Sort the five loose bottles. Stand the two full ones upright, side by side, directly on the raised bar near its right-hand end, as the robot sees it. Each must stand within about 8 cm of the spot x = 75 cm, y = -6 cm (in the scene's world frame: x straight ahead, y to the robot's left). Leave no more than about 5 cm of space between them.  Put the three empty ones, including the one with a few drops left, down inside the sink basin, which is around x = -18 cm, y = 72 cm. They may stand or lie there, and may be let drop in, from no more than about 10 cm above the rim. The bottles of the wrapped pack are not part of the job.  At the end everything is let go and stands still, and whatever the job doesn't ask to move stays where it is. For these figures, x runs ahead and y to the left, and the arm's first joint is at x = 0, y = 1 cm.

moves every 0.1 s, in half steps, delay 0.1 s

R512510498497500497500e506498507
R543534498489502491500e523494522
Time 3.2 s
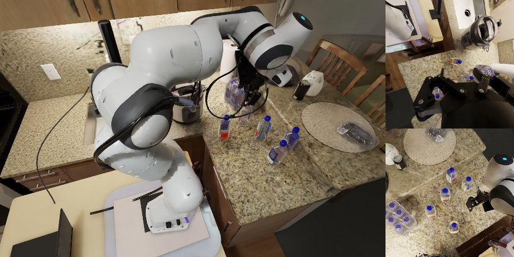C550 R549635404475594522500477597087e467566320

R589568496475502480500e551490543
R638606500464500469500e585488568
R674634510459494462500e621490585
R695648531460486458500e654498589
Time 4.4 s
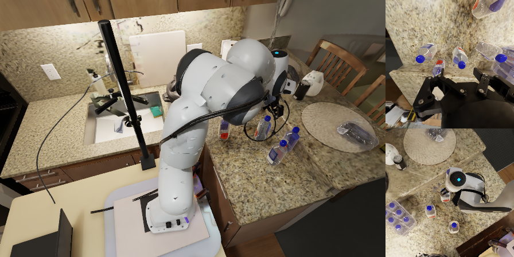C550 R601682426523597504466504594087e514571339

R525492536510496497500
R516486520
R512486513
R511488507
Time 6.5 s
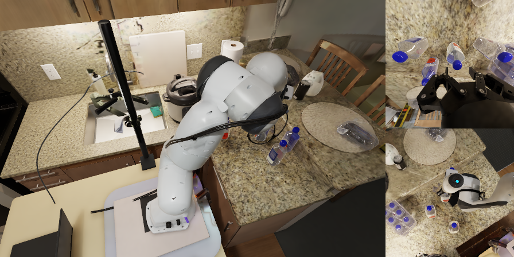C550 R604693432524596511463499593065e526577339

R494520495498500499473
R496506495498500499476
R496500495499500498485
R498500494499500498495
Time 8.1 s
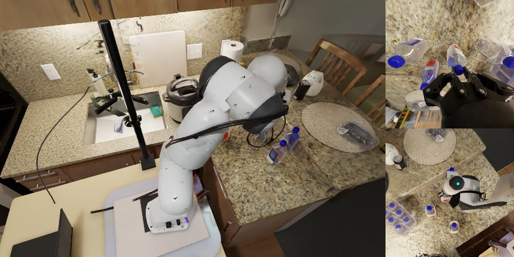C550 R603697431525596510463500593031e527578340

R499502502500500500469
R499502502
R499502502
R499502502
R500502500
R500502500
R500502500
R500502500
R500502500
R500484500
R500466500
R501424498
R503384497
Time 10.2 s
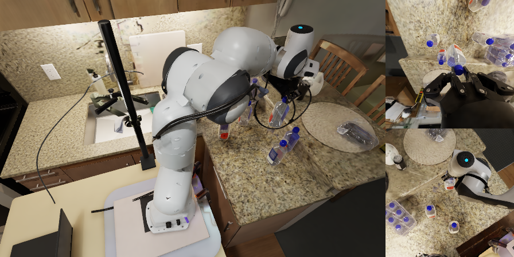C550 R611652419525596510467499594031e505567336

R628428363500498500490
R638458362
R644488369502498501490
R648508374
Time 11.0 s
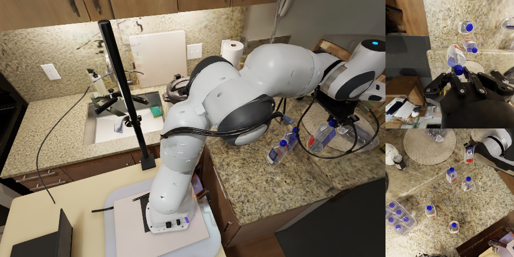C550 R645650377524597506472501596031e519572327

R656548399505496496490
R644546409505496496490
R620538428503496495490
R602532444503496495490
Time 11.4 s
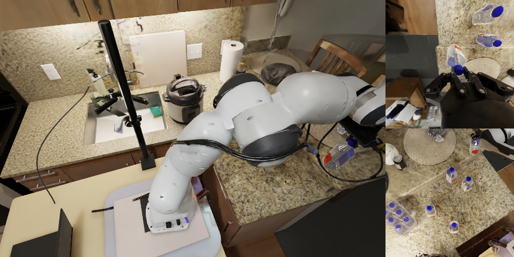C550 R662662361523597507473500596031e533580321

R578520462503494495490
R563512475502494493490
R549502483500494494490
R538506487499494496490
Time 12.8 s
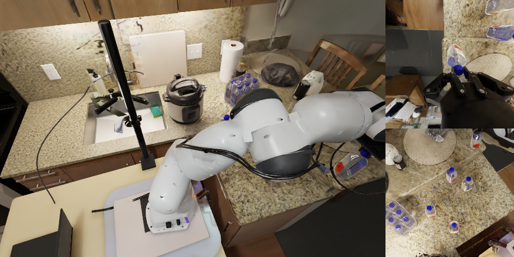C550 R674668355526596508471500596031e542588318

hold
R494504502
R492504502
R492504502
R492504502
R492504502
R492504502
R494504500
R494504500
R494502500501502502535
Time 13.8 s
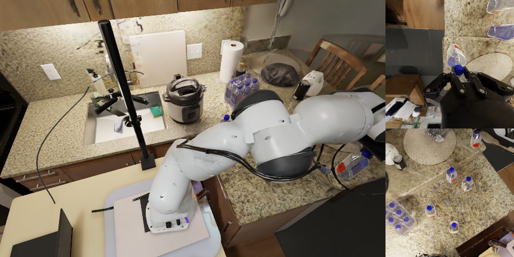C550 R675668355526596508470500595031e543589318

R494500500501502502535
R491480505501502502535
R492456509500502500526
R473430535500500500517
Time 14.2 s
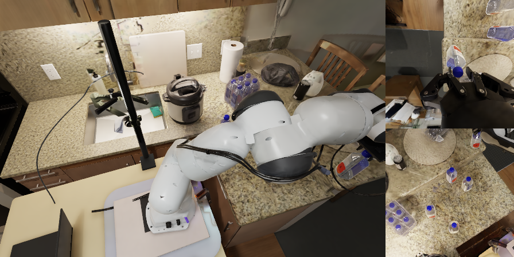C550 R674669355525597508470499595053e543589318

R456412561499500498509
R427428597499498498500
R405452622
R388488634499500498500
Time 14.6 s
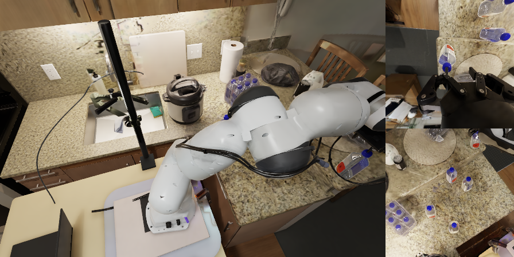C550 R670662366524597510467499594066e541586320

R382514636499500498500
R386532628
R392542620499502496500
R398552614498502494500
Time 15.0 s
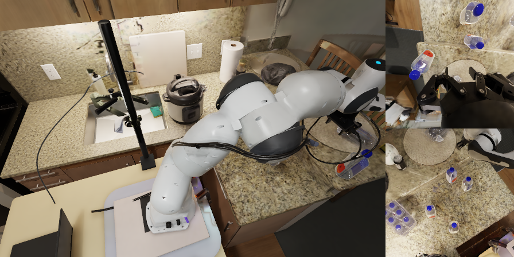C550 R653666389522597511463498593066e535581326

R403558608498502492500
R420562587500502492500
R435562568500504492500
R460548535500506492500
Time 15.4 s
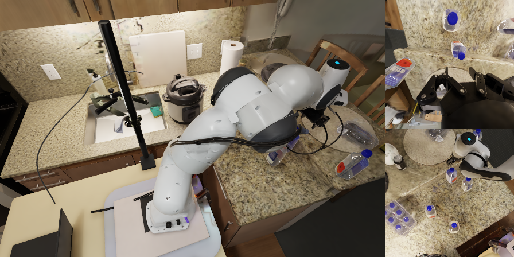C550 R638678407520597511460498592066e534580331

R484536515500506492500
R501516502502506491500
R511502497502506491500
R513492496502506493500
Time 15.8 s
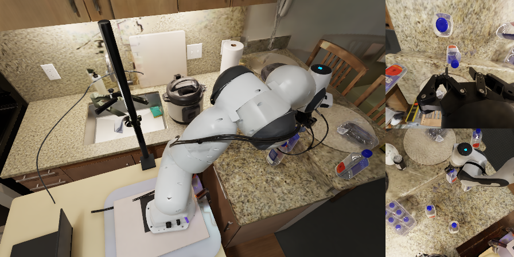C550 R633686411521597510460499592066e534581332

R514486498502506493500
R513484500502506493500
R513484500502506493500
R510486497500506494500
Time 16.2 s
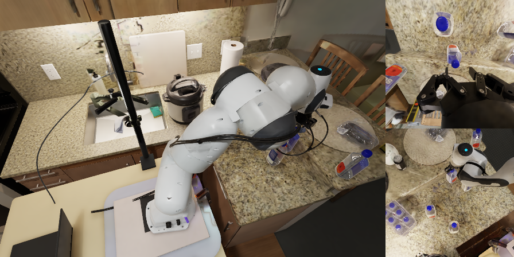C550 R634686411522597511461499592066e534581332

R505486496499504496500
R503488495
R499490496
R499494496
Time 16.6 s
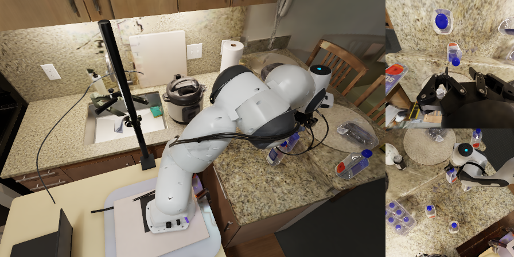C550 R635685411524596511462499593066e533581333

R497500497
R495504497
R495506497
R495504497
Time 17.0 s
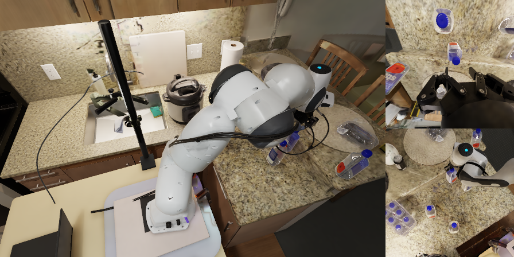C550 R635684411525596510463500593066e533580333

R496504499
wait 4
R500518500
R500534500
R502556499
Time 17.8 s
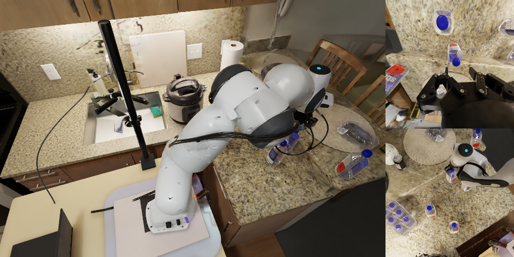C550 R634685410524597510463500593066e533580333

R505572503
R509570508
R510560512505500496500
R510540514505500496473
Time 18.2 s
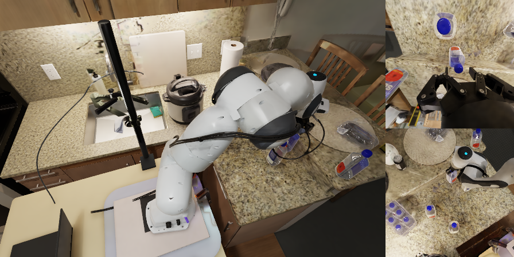C550 R633693408523597508463501593066e535582334

R510522514505500496473
R510510514505498496476
R512504513505498496485
R512504511505498496495
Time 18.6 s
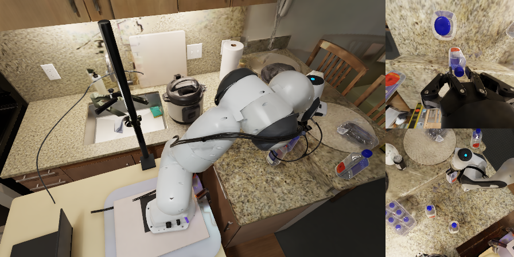C550 R633696409523597508463501593041e537583334

R510504512
R509506510
R506508507
R505506503
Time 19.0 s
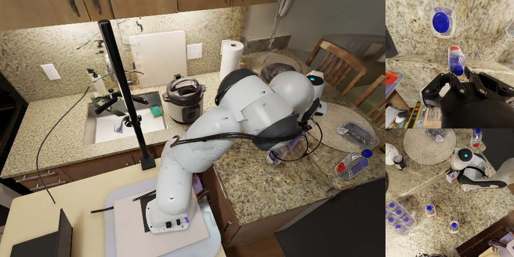C550 R634696410524596510463500593039e537584334

R504502501
hold
R502496499
R502496499500500500461
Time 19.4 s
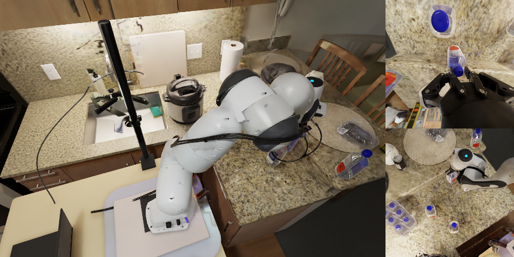C550 R634697410524596511462499593039e538584334

R502496499500500500461
R502496499500500500464
R502496499500500500469
R502496499500500500469
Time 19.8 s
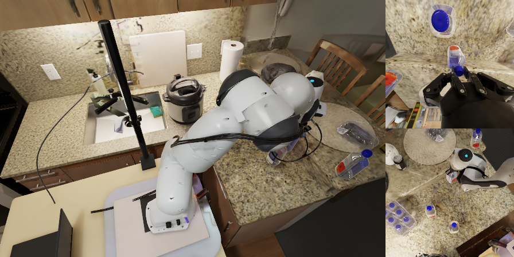C550 R634697410524596511462499593031e538584334

R502496499500500500469
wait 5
R501496502
R499496504
R499496504
R501496502
R501496502
hold
hold
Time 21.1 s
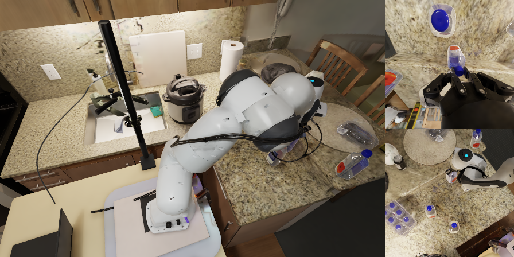C550 R634697410524596511462499593031e538584334

hold
R498482499
R496466499
R491428497
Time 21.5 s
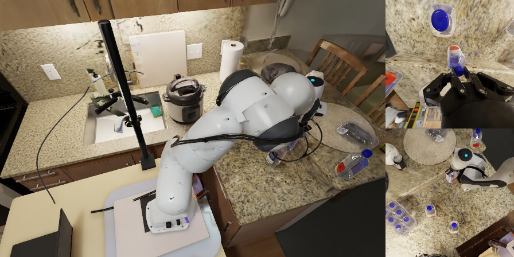C550 R634697410524596511462499593031e537584333

R488394493
R484350488
R480318481498500499490
R489310462497502497490
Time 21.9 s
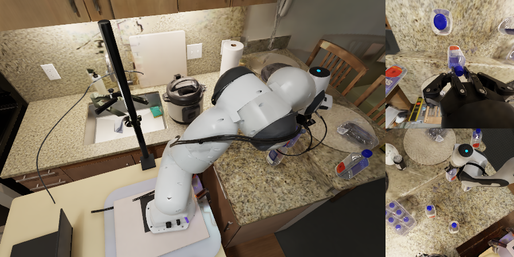C550 R634684411524596512463498593031e533580332

R500312446497504497490
R541368415498506499490
R582422390498506501490
R617480381501506502490
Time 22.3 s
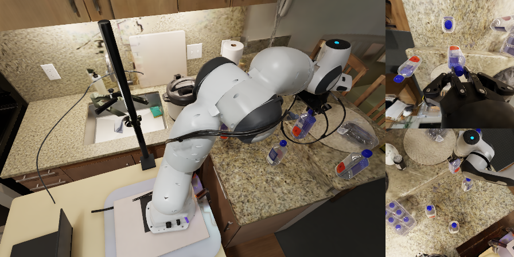C550 R637657404526596509467501594031e523574331

R640518381503504503490
R638542402504502505490
R631552421503500503490
R605554448
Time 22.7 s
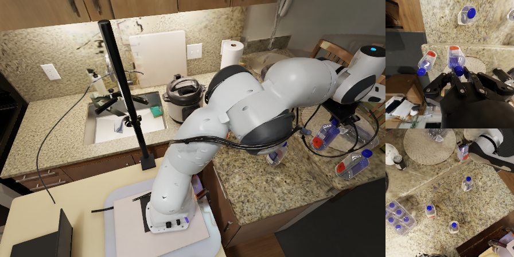C550 R654657384526596507471501596031e530578326

R584552466502498501490
R556544483
R536538495
R522526504
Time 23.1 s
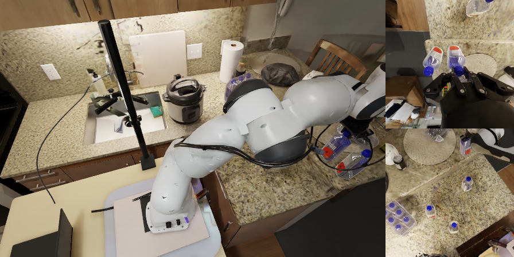C550 R665665377525597508472499596031e540585323

R515518508
R511508509
R511504507
R510500505
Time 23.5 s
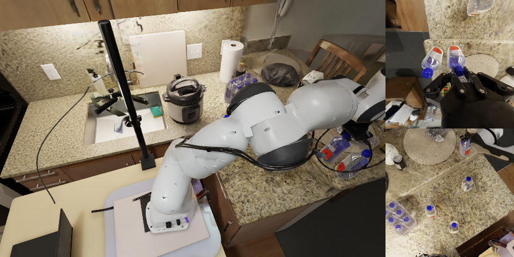C550 R666668377524597509472498596031e542587323

R511502503
R511502503
R509502503
R508502506
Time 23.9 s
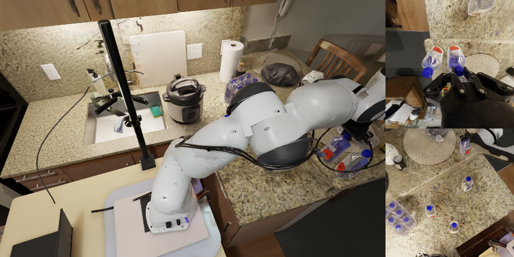C550 R667668377524597508471499596031e542587324

R506500505
hold
hold
hold
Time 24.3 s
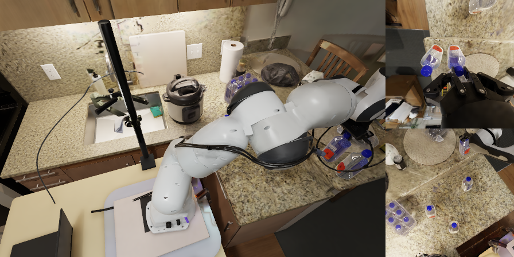C550 R668668378525596508470500596031e543588324

hold
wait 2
R498500501500502500535
R498498501500502500535
R494480502500500500535
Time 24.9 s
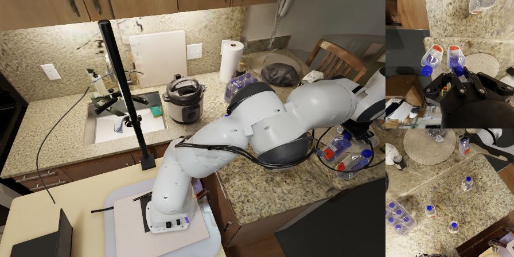C550 R668668378526596508470500596035e543588324

R485466500501498502526
R450456507498488509517
R416450511496478514509
R373472515492466521500
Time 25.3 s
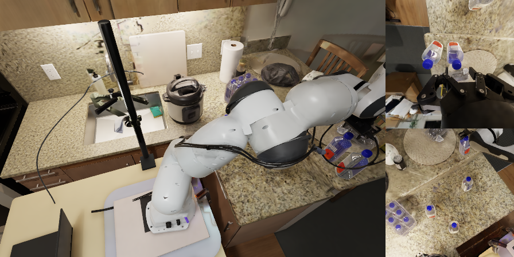C550 R669661379527596510468500595065e541586325

R344498517489458524500
R325534515485452525500
R316560511482450524500
R314578506482452522500
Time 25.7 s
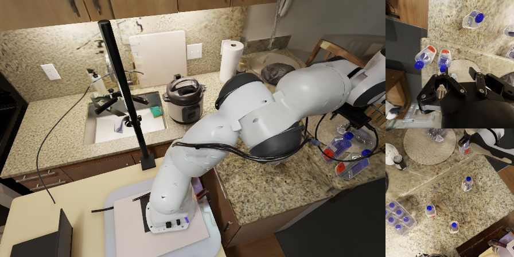C550 R653657385518598512449499586066e534580325

R315586501481452520500
R319594496480454518500
R325600494480456516500
R350604489483464511500
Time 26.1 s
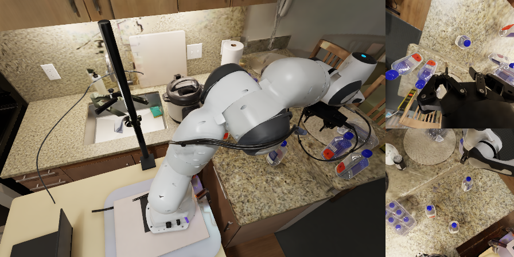C550 R631667390506599508428499570066e526575326

R372604484484472509500
R408590478489482505500
R434576474493490504500
R458550473494496502500
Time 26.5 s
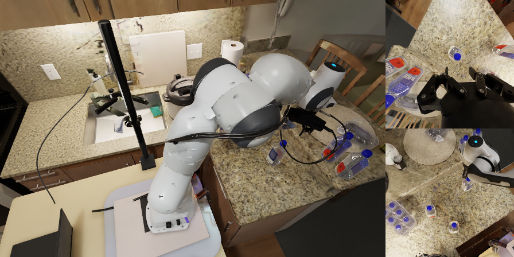C550 R615679392501600503419499559066e521572328

R471532473
R478520475
R480516475
R479516477
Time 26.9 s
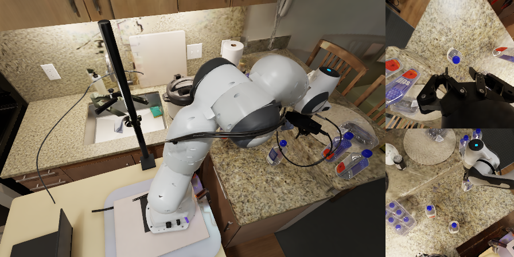C550 R613683392500600503418499558066e520572328

R481514479
R485508486
R492502494
hold
